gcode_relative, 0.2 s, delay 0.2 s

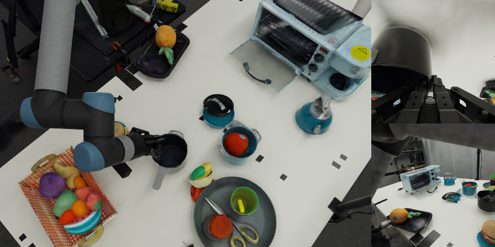R 598 -320 88, 6 70 -71, -100 8 -1, 7. Camera 928 -550 971, -31 34 -89, 74 67 0

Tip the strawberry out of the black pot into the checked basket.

G91 G1 X0.6 Y-0.1 Z-1.6 A-0.1 B-0.2 C0.0 S3.4
